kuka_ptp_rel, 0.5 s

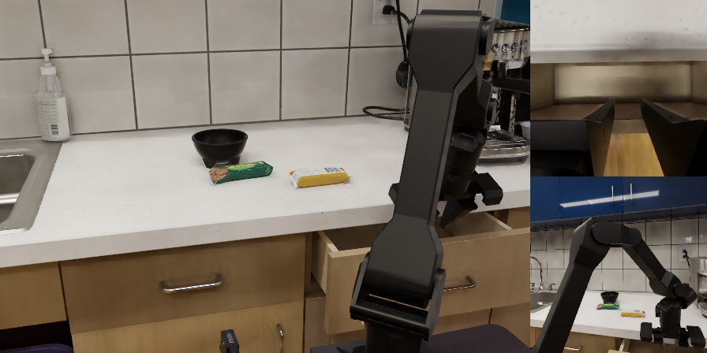R joints -43 113 70 -31 -12 -41, 324 -250 164, 34 -3 -94, -1 -100 2, 30. Camera -437 253 572, 91 -23 -35, -24 -97 0

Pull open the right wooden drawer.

PTP_REL {A1 2.49, A2 6.48, A3 -1.01, A4 4.21, A5 1.71, A6 0.42}
GRIP(29.7)
